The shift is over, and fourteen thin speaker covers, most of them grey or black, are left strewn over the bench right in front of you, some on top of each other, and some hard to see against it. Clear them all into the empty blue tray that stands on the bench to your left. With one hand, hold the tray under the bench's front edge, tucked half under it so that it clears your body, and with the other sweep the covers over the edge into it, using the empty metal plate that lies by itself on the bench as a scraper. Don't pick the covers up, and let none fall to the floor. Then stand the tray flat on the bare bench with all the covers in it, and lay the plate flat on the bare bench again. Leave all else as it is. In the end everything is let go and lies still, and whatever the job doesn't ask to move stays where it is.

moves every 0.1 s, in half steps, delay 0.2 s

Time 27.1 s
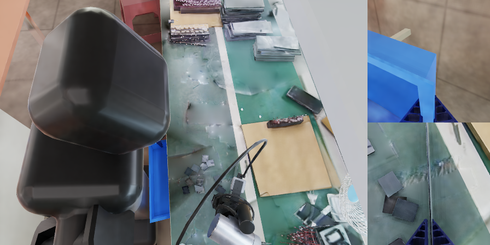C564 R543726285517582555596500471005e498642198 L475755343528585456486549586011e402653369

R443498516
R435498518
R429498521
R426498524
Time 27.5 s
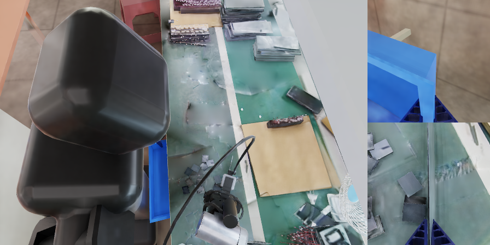C564 R535725288518582555595499470005e495645197 L475755343528585456486549586011e402653369

R426500524
R425498522
R427496522
R427498522501494501500
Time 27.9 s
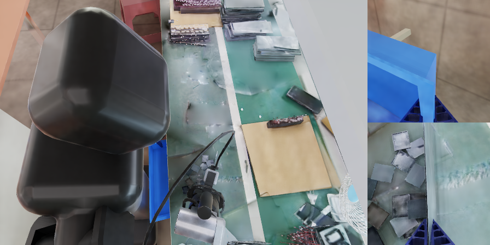C564 R522725292517582554595499470005e489649196 L475755343528585456486549586011e402653369

R430498520501490501500
R437498516500482503500
R443498513500474503500
R456498506499476501500
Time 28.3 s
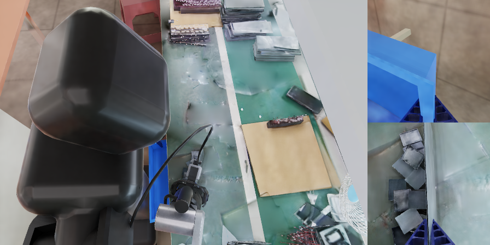C564 R508724296514582556597499476006e484653197 L475755343528585456486549586011e402653369

R460498502499478501500
R462500501500480500500
R465500501500482500500
R466498502500482503500
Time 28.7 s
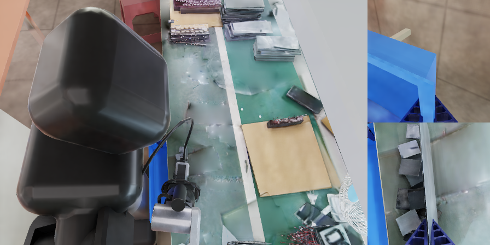C564 R499724298504582557600499493005e486652197 L475755343528585456486549586011e402653369

R467498501500482503500
R473498498499484501500
R473498498499486501500
R477498497500488500500
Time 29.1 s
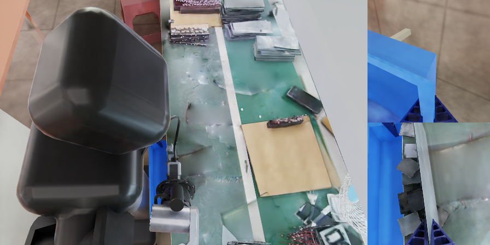C564 R493724298496582558600500506005e487650197 L475755343528585456486549586011e402653369

R477498497500490500500
R475498497499494501500
R475496497
R484498498
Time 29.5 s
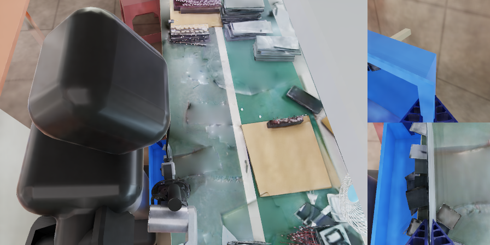C564 R488724298492582557599500514005e488650197 L475755343528585456486549586011e402653369

R492498500
R508498500
R518498502
R518500502501500499496
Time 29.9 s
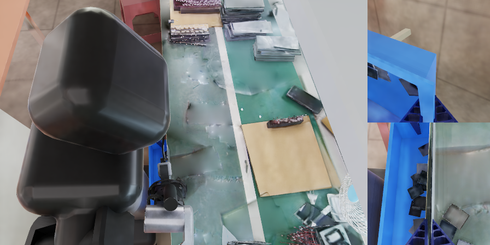C564 R486723298491582557599501515005e487650197 L475755343528585456486549586011e402653369

R508500500
R503500497
R503500497
R503500497
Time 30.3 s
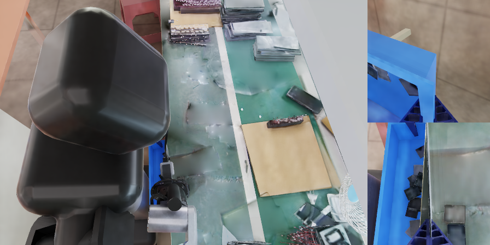C564 R488723298491581557599500515002e489649197 L475755343528585456486549586011e402653369

R514482495497500503499
R526462492497500508499
R543450492500500508499
R550450486498500510499
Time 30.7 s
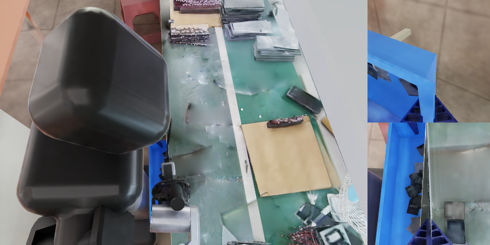C564 R489721297488582556599504515002e491647196 L475755343528585456486549586011e402653369

R553450480
R550450477497502500499e515458483
R542448474496504496499e505460482
R540446473499504493499
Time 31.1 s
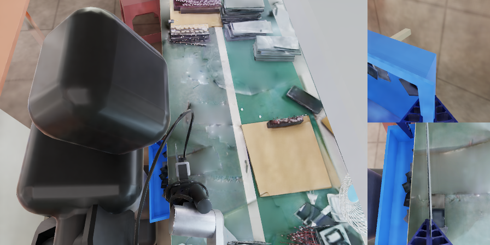C564 R498711293483582555598510515002e498638194 L475755343528585456486549586011e402653369

R536448471497504494499
R537448473496504493499
R537446473496504493499
R539446471497504494499
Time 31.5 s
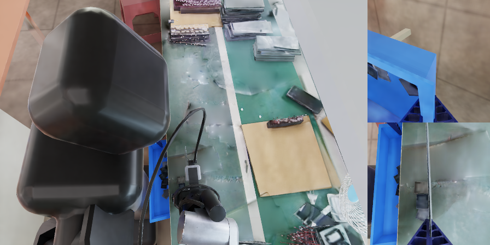C564 R506700287488584553599507511002e498628190 L475755343528585456486549586011e402653369

R539448471499502493499
R539448471496502493499
R539448471496504493499
R540448470496504493499
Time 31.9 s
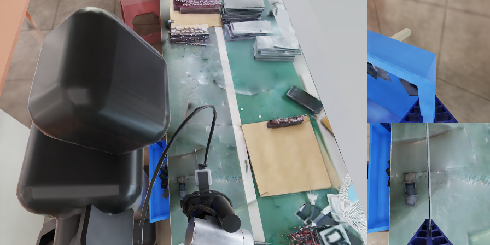C564 R513690281492585551600504509002e497618186 L475755343528585456486549586011e402653369

R524470482
R510490496
hold
hold
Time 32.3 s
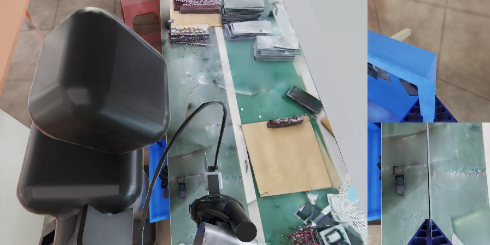C564 R519682276496587550600500507002e496611185 L475755343528585456486549586011e402653369

R491522511503500500499
R483544522
R471554528504500502499
R474552528506500503499
R474554528504500504499
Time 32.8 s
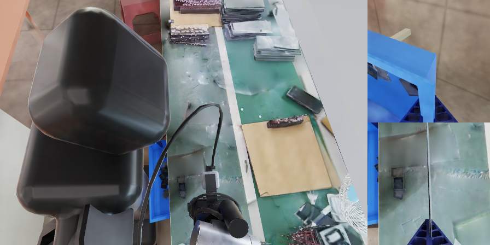C564 R518688279498586551600499506002e497615186 L475755343528585456486549586011e402653369

R477554528504500502499
R475554526
R475554526504500504499
R477554528506500503499
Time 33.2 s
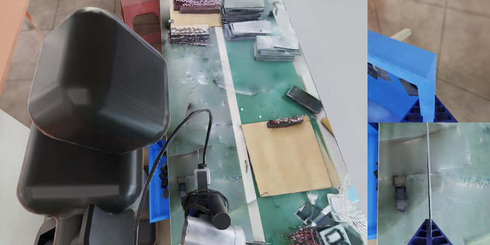C564 R514699284497585553600499507002e497625188 L475755343528585456486549586011e402653369

R478554526
R475554526503500503499
R478548524506500503499e481548515
R484534515e481534509
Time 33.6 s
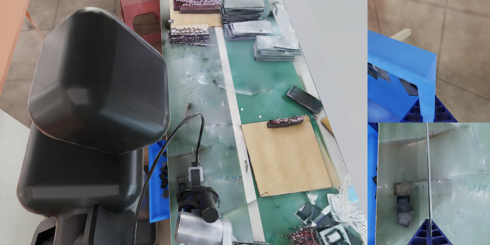C564 R510710290497583555600499507002e496635191 L475755343528585456486549586011e402653369

R491528508
R496526507
R494526506
R496520504
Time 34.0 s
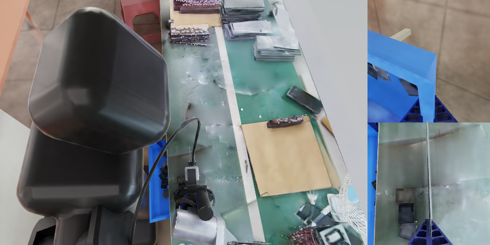C564 R507717293496582557600500507002e493642193 L475755343528585456486549586011e402653369

R497518503
R497516503
R497510503
R499506501500500500514
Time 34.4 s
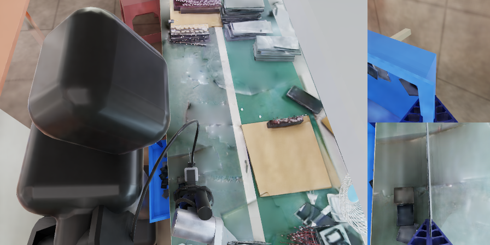C564 R507722293496582557600500507002e492644194 L475755343528585456486549586011e402653369

R500504503500500500506
R497510503
R497514503
R497510500
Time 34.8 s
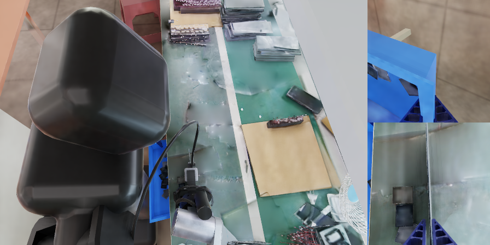C564 R507723293496582557600500507007e492645195 L475755343528585456486549586011e402653369

hold
hold
hold
hold
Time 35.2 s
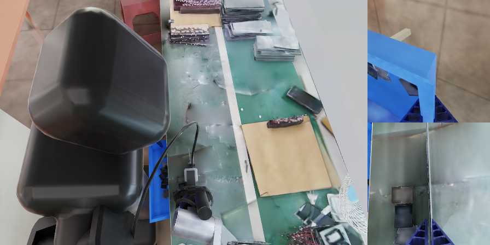C564 R507725293496582557600500507005e491645195 L475755343528585456486549586011e402653369

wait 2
R486500500
R472498499
R459496498
R456498498
R456498498501498501500
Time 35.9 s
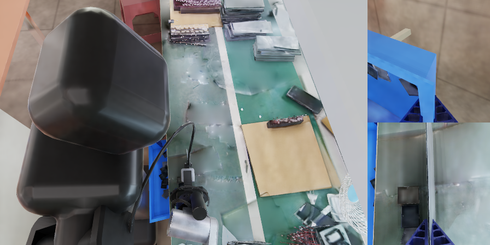C564 R504724293497582557600499506005e490646194 L475755343528585456486549586011e402653369

R458498499
R462498498
R465498498
R469498496
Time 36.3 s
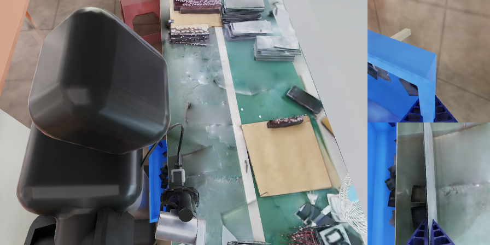C564 R496724293497582558600499507005e485647193 L475755343528585456486549586011e402653369

R469498496
R472498497
R472498497
R473498498
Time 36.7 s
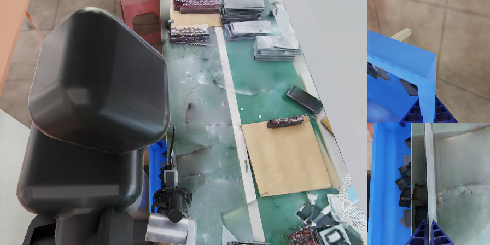C564 R491723292496582558600499507005e482647192 L475755343528585456486549586011e402653369

R473498498
R482500498
R490500498
R507500499
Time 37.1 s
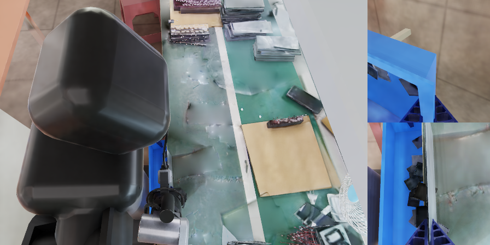C564 R486723292496582558600499507005e479648191 L475755343528585456486549586011e402653369

R517500500
R517500500499498499495
R510498502
hold
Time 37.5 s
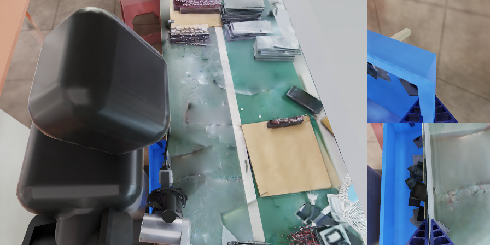C564 R487723292495582557600500508003e480648191 L475755343528585456486549586011e402653369

hold
hold
R511480497500500506499
R521462496500500508499
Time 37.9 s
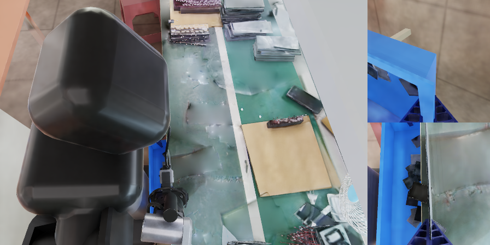C564 R488723292495582557600500508002e481647191 L475755343528585456486549586011e402653369

R543454490500500506499
R547452485498500510499
R557446481
R560442479496502498499
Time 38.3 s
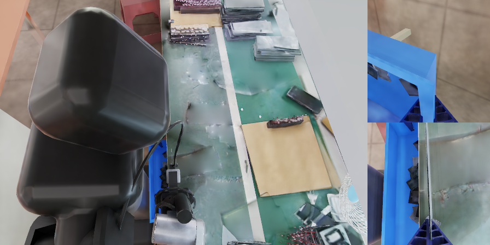C564 R492716290489582557599508508002e487641190 L475755343528585456486549586011e402653369

R560432476494502494499
R563422476496500490499
R564418475495500489499e514444489
R564418475495500489499e512448492
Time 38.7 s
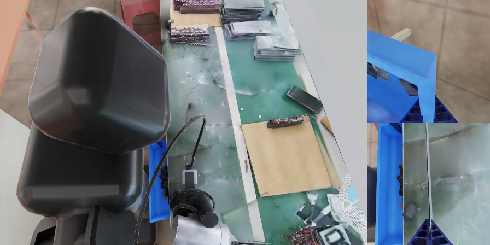C564 R503703285489583554599509507002e494630188 L475755343528585456486549586011e402653369

R564416477495500489499
R566418473495500489499
R541452485497500491499
R517488495
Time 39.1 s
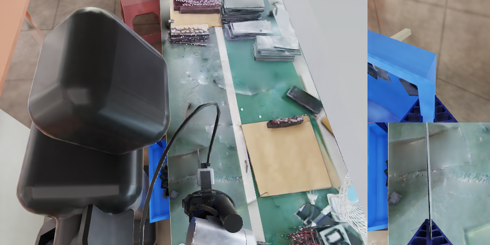C564 R515686280494586551600503507002e497619186 L475755343528585456486549586011e402653369

hold
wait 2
R487522498
R473544498503500500499
R462554501
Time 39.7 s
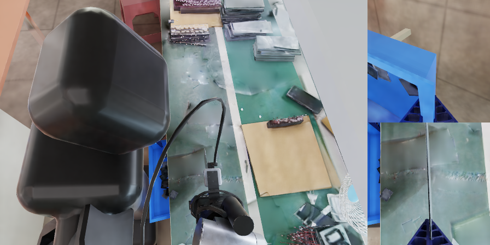C564 R519683279497587550600499507002e497616186 L475755343528585456486549586011e402653369

R463554499503500503499
R462552503506500503499
R462552501
R462554501506500503499
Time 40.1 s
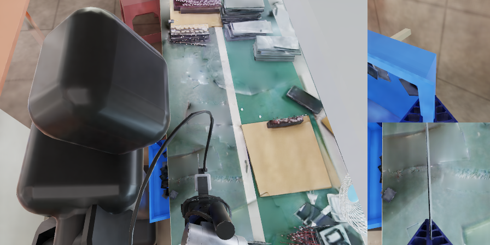C564 R513694279498585552600499506002e493620184 L475755343528585456486549586011e402653369

R463552502506500503499
R463554499
R465554501504500502499
R466552499506500503499
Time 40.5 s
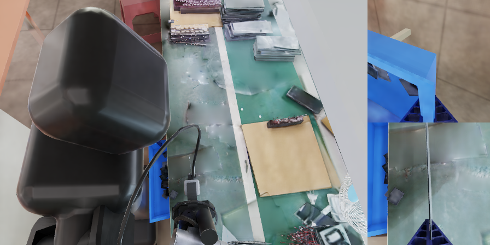C564 R506705278497584554600499507002e487626183 L475755343528585456486549586011e402653369

R470546498
R479532501
R487526501
R493526501503500500499e483520502
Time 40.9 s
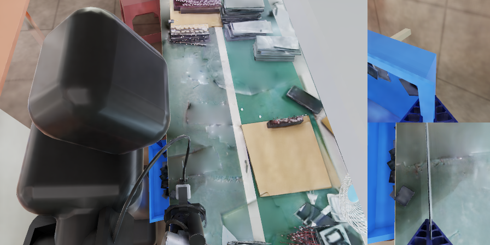C564 R500715278496583556600500507002e482631183 L475755343528585456486549586011e402653369

R494524500e483518502
R497516500
R501512501
R501512501
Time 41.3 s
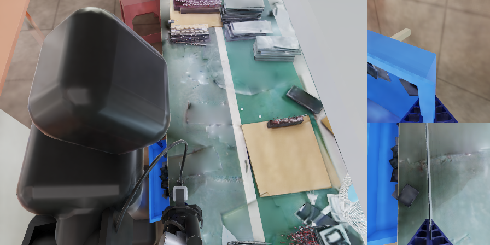C564 R499719278496582557600500507002e480634183 L475755343528585456486549586011e402653369

R500514500
R499512501
R499508501500502500514
R499506501500500500506
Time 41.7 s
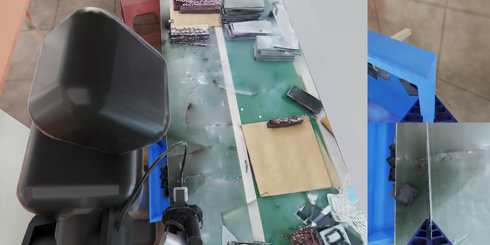C564 R499722278496582557600500507002e479636184 L475755343528585456486549586011e402653369

R499506501
R501504501
R501502501
hold
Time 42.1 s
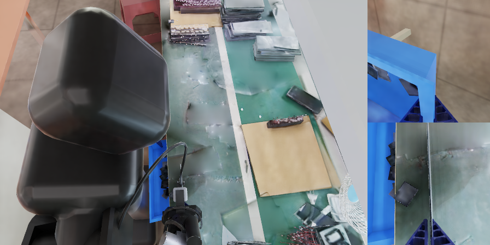C564 R499723278496582557600500507005e479637184 L475755343528585456486549586011e402653369

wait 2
R487500501
R475500499
R466498499
R468498498500498503500
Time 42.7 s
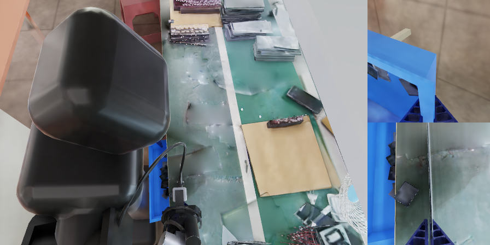C564 R498724278497582557600499507005e478637184 L475755343528585456486549586011e402653369

R470500498
R473500498
R470500498
R472500497
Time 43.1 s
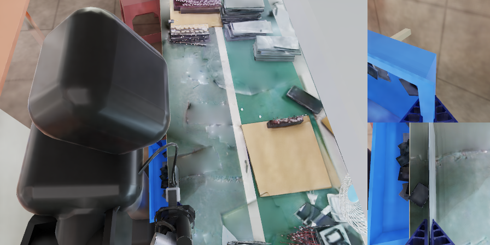C564 R493723278496582557600499508005e476636183 L475755343528585456486549586011e402653369

R473500495
R473500495
R482502498
R490502498
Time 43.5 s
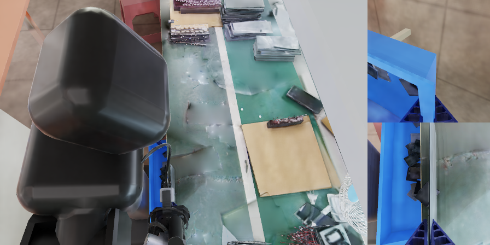C564 R488723278496582557600499508005e473636182 L475755343528585456486549586011e402653369

R504502499
R514502500
R513502499500500500495
R504500499
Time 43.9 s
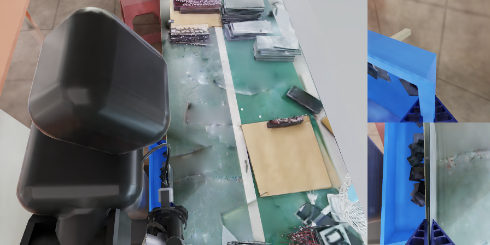C564 R488723278495582557600500508005e473636182 L475755343528585456486549586011e402653369

hold
hold
hold
R510482496498500504499
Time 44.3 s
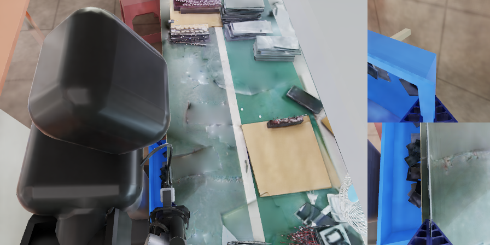C564 R489723278495582557600500508002e474636182 L475755343528585456486549586011e402653369

R521462493498500507499
R541452491500500508499
R547454485498500510499
R560448479
R560440476496500498499
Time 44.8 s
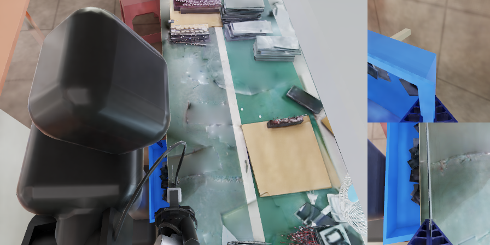C564 R493716276489581557599508508002e480630181 L475755343528585456486549586011e402653369

R561430474494500494499
R563422476495498491499
R563418476495498489499
R564418475495500489499
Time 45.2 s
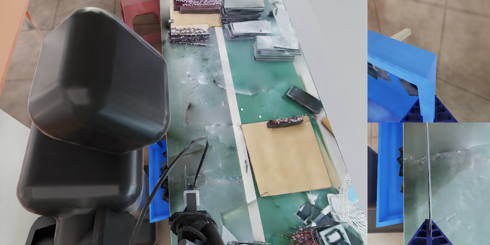C564 R504703271489583554599509507002e485618180 L475755343528585456486549586011e402653369

R561418474495500489499
R566418473493500487499
R540452484496500493499e500482500
R516486496e500504500
